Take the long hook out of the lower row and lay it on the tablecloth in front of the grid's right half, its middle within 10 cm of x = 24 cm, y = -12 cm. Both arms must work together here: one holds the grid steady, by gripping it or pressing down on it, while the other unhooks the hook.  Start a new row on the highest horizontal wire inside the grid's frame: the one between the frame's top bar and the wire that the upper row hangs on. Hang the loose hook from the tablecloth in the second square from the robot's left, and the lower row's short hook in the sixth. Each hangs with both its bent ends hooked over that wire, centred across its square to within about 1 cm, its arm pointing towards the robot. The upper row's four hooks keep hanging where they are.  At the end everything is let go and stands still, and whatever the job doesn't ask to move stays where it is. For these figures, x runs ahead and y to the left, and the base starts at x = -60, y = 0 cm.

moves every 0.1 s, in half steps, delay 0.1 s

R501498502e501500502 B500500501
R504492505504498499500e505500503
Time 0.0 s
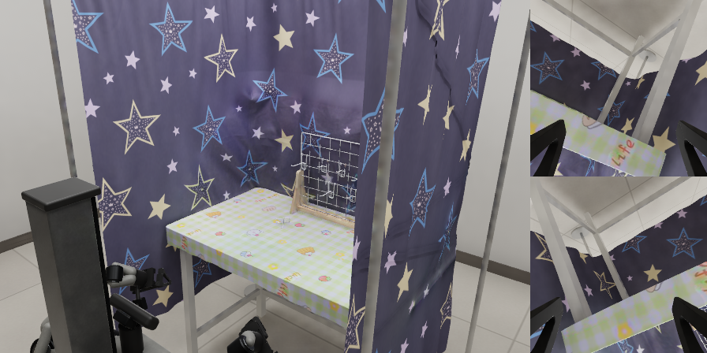C520 R506729525548562563452458577089e476758430 L406731605549563560413541528090e322758553

R508482509507494499500e511500507
R514470514513492497500e520500512
R518458519516490495500e527498517
R518448522518488493500e532494521
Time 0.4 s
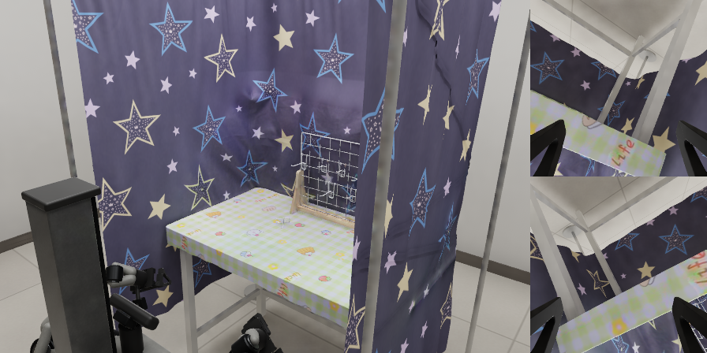C520 R508726527545558568449454573089e478758432 L406731605549563560413541528090e322758553

R519436523521486494500e537490524
R519430526522484492500e540486527
R518422529524482491500e545482530
R517416530524480488500e548478534
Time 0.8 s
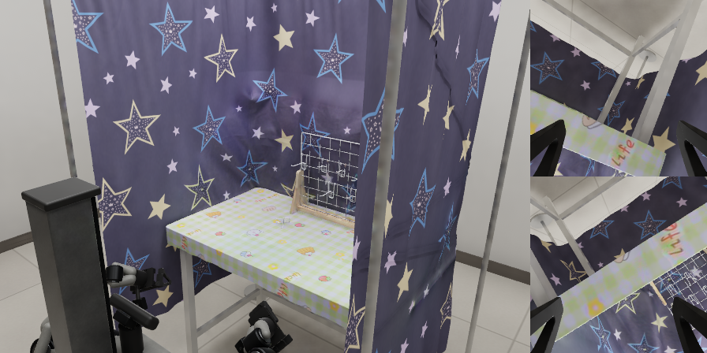C520 R512714532539546580441446560089e486756437 L406731605549563560413541528090e322758553

R514410530524478488500e547472536
R509404531524478488500e547464536
R507402531524476488500e546458538
R498402530522474485500e543450537
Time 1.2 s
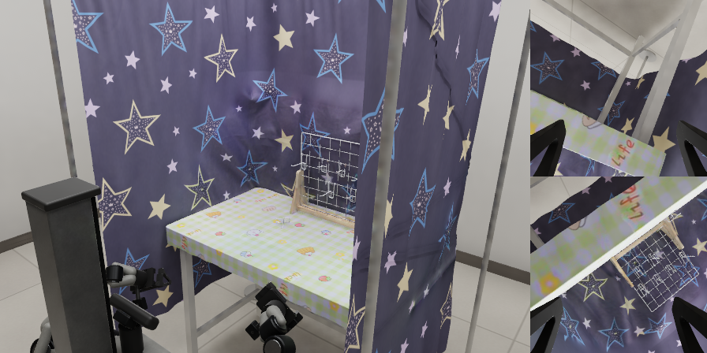C520 R516697538528530591430441541089e495750444 L406731605549563560413541528090e322758553

R494402531520476487500e540444537
R485402530517476486500e536438535
R480404529514474486500e530432535
R474406526513474484500e525426531
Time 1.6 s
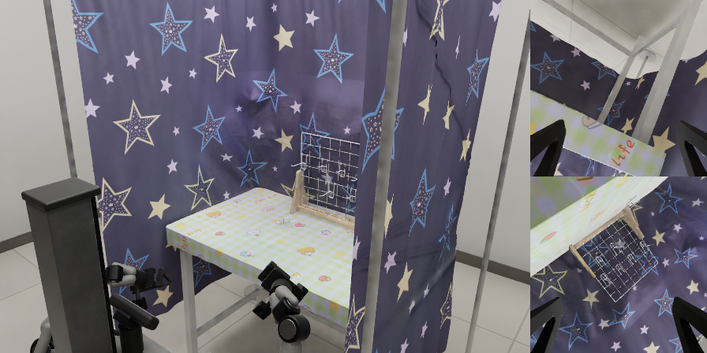C520 R516679545512517598421442520089e503739451 L406731605549563560413541528090e322758553

R469412525509476482500e517424527
R464420522507476484500e512422524
R459426520505478483500e503422520
R457432517502478483500e497422515
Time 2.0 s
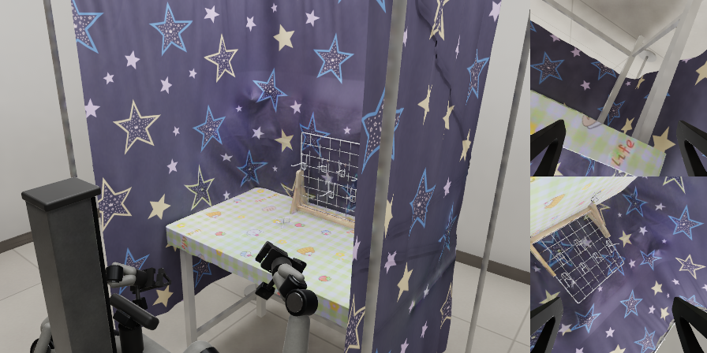C520 R511664551496512599414448503089e506724457 L406731605549563560413541528090e322758553

R453438512502480483500e490422510
R451444506500482484500e484428505
R454456504496484485500e480430501
R458464498496486485500e476434499
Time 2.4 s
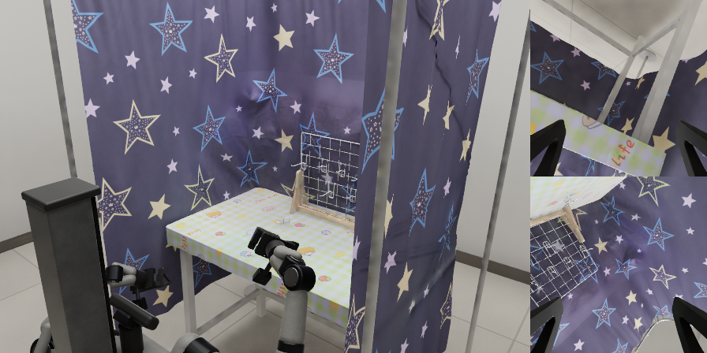C520 R503655554483515597411456491089e504710459 L406731605549563560413541528090e322758553

R457466494496488485500e472440494
R461474493493490488500e471444493
R466480489494492489500e470450491
R467482485494494489500e470458488
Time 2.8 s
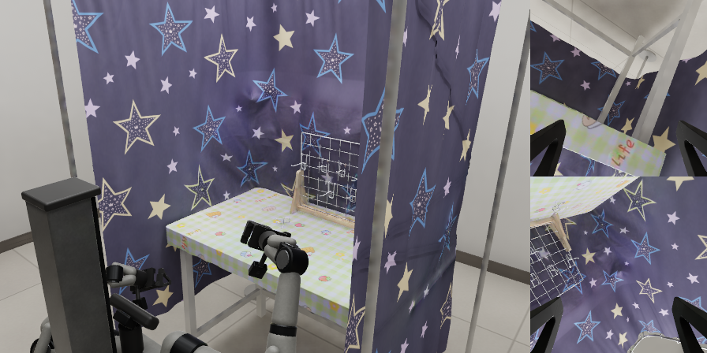C520 R497650554476521595409462486089e499698458 L406731605549563560413541528090e322758553

R472488484492496491500e470462488
R477492485494496492500e471468490
R479492484495496494500e473474489
R486496486495498497500e477478490
